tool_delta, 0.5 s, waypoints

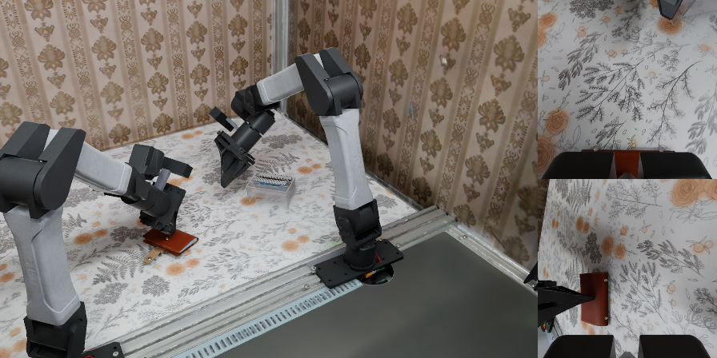R -103 680 1017, -67 65 -36, 36 71 60, 0. L -221 736 896, 32 75 57, 87 0 -49, 0. Camera 762, 0 55 84, 100 0 0

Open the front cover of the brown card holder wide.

R502484535500499500500 L491501503500496500500
